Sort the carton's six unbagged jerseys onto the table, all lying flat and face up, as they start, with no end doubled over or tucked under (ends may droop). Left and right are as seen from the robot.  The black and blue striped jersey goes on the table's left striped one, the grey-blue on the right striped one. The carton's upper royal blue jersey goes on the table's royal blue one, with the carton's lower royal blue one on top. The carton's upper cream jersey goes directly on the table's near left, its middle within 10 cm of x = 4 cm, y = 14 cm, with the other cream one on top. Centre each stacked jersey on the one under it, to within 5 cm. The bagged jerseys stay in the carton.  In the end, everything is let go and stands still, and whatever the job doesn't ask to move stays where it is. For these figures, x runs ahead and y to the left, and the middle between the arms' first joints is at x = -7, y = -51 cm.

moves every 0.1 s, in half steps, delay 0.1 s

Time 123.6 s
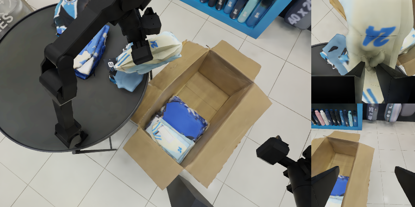C575 R597622254541565563585498447086 L489641344519598508532502405012

L325500583496422500490
L312500569496418500490
L302502550494416501490
L298502530494416501490
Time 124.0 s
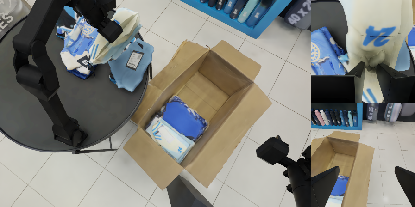C575 R597622254541565563585498447086 L448641361510598514582500442012

L300500508496416500490
L306500487496418500490
L314500470496420500490
L329502457496424498490
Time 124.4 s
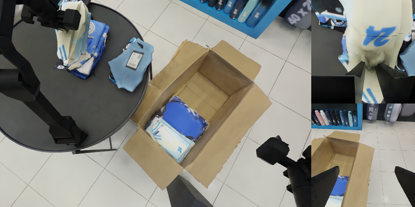C575 R597622254541565563585498447086 L409641360501599515600500496012

L346500445498430498490
L366502441498436500490
L387502437498442500490
L408502441498452500490
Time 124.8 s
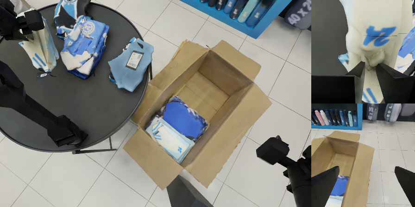C575 R597622254541565563585498447086 L381641349495599512591500541012

L429502449500460500490
L450500463500472500490
L472500477500484500490
L489498491500494500490
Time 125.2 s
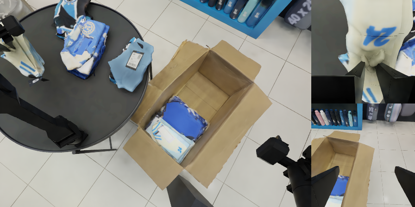C575 R597622254541565563585498447086 L370641341492599510580500560012

hold
hold
hold
hold
